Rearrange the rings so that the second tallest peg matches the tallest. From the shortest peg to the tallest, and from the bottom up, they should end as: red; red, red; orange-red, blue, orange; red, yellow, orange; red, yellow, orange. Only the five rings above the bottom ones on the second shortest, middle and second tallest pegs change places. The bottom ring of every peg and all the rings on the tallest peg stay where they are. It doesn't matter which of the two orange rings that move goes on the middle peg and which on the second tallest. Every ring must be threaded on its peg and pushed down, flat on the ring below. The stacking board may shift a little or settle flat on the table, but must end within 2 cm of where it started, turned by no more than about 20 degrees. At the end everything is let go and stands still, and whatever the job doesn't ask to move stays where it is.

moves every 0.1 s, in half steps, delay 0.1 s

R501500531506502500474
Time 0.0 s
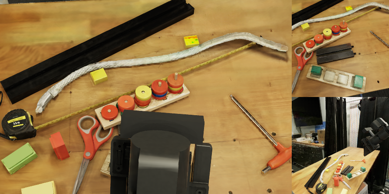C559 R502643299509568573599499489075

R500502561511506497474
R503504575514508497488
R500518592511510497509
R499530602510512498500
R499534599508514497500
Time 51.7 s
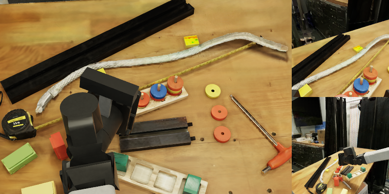C559 R487671354534527590592508463033

R512546481483508498490
R511542480484506496490
R511536480486506497490
R511530480489506497490
R511528480489508497490
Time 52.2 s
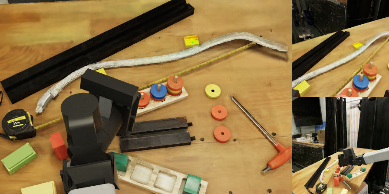C559 R487674354534529589592507462033

R511526480489506497490
R511526480489506497490
R510522484490506499490
R507514487493506499490
R506502494
hold
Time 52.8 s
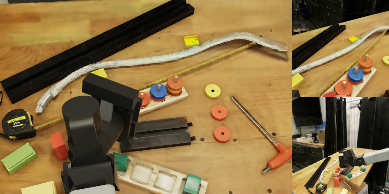C559 R489677352537533587592503460033

R499494501
R497494503
R497494503
R497492503
R499492501
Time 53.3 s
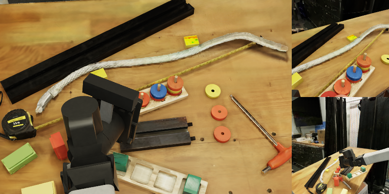C559 R489678352538534586591503459033

R499494501
R499494501
R499494501
R489478526507498504490
R478462549510498507490
R478474549509498505490
R484496531503498503490
R492524511
R497532509494498500490
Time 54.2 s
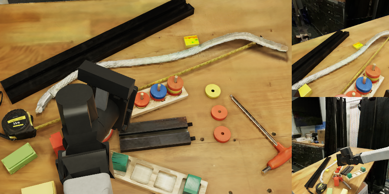C559 R486674357537531588591507459033

R499530507493498499490
R499526507494498500490
R499528507494498500490
R497526506494498500490
R499520504
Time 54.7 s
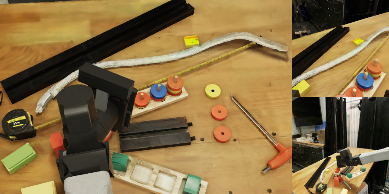C559 R486677358537533587591505459033

R499516504
R499512504
R499512504
R499512504
R499510504
R499506504
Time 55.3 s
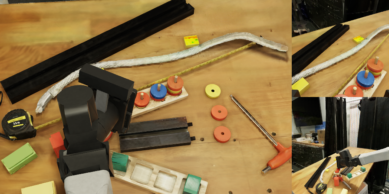C559 R486679358537534586591505459033

hold
R499494504
R499492504
R500492503
R501496501
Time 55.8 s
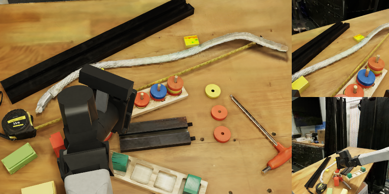C559 R486680358537535586591504460033

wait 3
R506500500
R511500500500502500490
R510500501
R510500501
R508500500
R507500501
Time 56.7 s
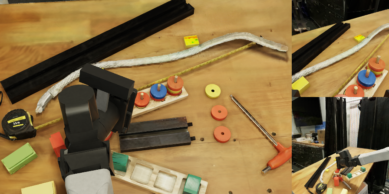C559 R486680358536535587591505460033

R507500501
R506500500
hold
hold
hold
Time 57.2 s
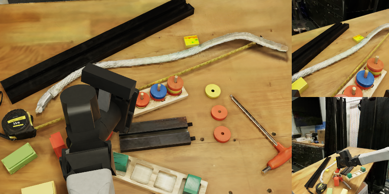C559 R487680358537535586591505459033

hold
R494500500
R487500499500498500490
R487500499
R489500500
R492502500
R492502500
R492502500
R492500500
R492500500
R492502500
R494500500
R494500500
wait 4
R500508500
R500516503497500500490
R500524503496500499490
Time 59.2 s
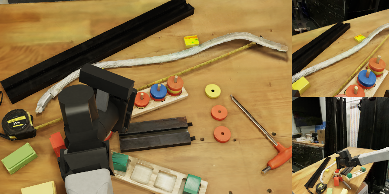C559 R486680359536535586591505460033

R500528503
R500526503496500499490
R501526501496500499490
R500534503493500499490
R499542504491500497490
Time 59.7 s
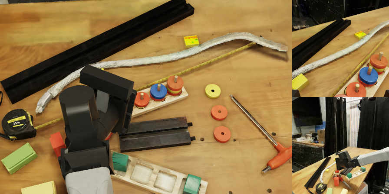C559 R486683359536536586591504460033

R500536503493500499490
R501512496497500500490
R503496491500500500490
R501496493
R501496493
R501496493
R501496493
R501496493
R501496493
R501498493
R501498493
R501498493
R501498493
R501498493
R501498493
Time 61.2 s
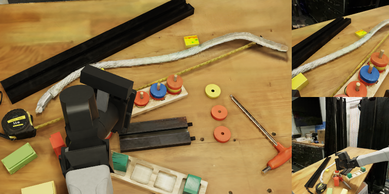C559 R485685360536537586591503460033

R500498494
R500498497
hold
hold
hold
R500498500500500500517
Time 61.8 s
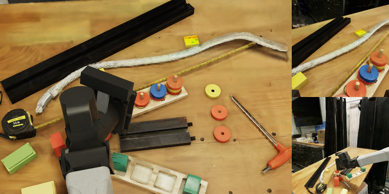C559 R486685359536537585591503460033

R500498500500500500517
R500498500500500500513
R501494501
R501492501
R501492501
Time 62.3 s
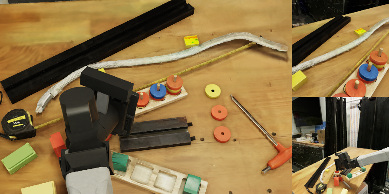C559 R485685359536538585591503460048

R501492501
R503452497510500501500
R503410491518500504500
R503390489523500505500
R504386487524500504500
R513420498514508505500
R523456511506514506500
R541490523495526509500
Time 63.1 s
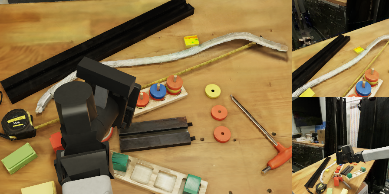C559 R486667357536528589591510460048

R561514528486538509500
R577548527478546509500
R591586518469552506500
R576596504469542503500
R568592496470540499500
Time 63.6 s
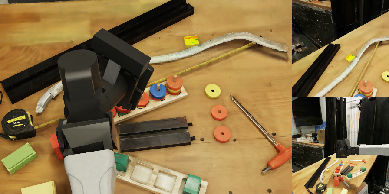C559 R493661362548533581582516445048

R562578493473536499500
R555558500482532499500
R548558499483526498500
R541564498484520496500
R531566502486516495500
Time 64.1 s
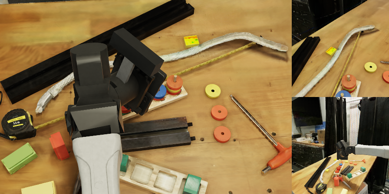C559 R500668361558542570573511432048

R526566505486514495500
R526564508487512493500
R526560508489512495500
R526556508490510496500
R524550509491510495500
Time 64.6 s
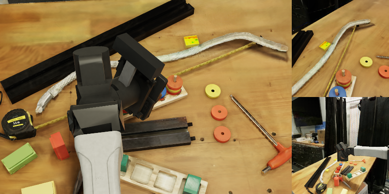C559 R501673360560545566571508430048

R524548509491510495500
R524546509491510495500
R524544509493510496500
R524538509494510494500
R524534509496510496500
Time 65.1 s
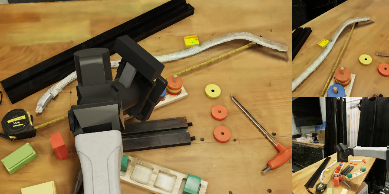C559 R501675360561546565570506429048

R520532508496508496500
R514522505497506497500
R506506503
R499492501
R499490501
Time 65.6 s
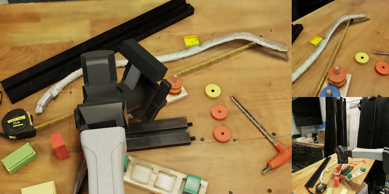C559 R504680361565546561567503426048

R497494500
R497496500
R497496500
R497496500
R497496500
R497496500
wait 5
R502490524506500500500
R505484544511500500500
R507486551511500500500
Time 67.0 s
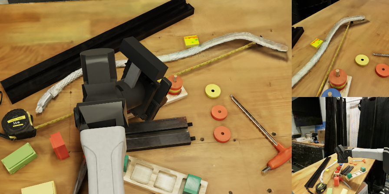C559 R504677362565545562567505426048

R505526532499500499500
R507558515489500497500
R507574504483500498500
R506570503483500498500
R507564501486500497500
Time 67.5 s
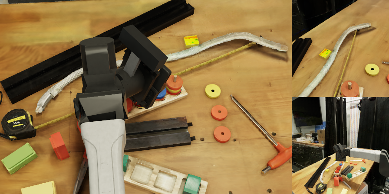C559 R504675368565541564567510426048

R506564500486500497500
R506562500486500497500
R507566501483500498500
R507568501483500498500
R506562500486500497500
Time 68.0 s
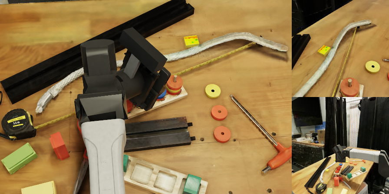C559 R504679368565543563567508426048

R506546497489500497500
R506534497490500499500
R506534497490500499500
R506534497490500499500
R506534497490500499500
R506532497491500497500
R504528498491500497500
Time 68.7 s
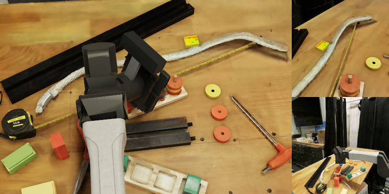C559 R504683369565544562567506426048

R503520497493500499500
R500512497
hold
R501490501
R500486503
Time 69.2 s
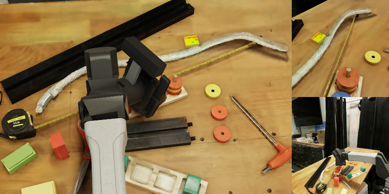C559 R504688368565547559567502426048

R500484503
R500486503
R500488503
R501492501
hold
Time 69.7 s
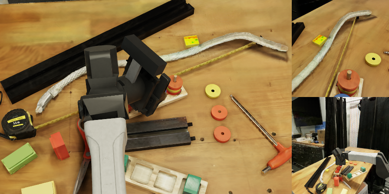C559 R504686368565546560567503426048

hold
hold
R500500500500500500475
R500500500500500500475
R500500500500500500487
R500502500500500500492
